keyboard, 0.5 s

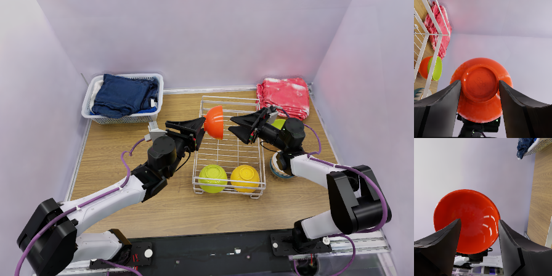R 91 633 487, -81 -6 58, -6 100 1, 50. L -22 607 459, 34 6 94, -1 -100 7, 52. Camera 896, 0 83 56, 100 0 0

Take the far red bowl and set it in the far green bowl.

R> a1 k1 L> r1 x41
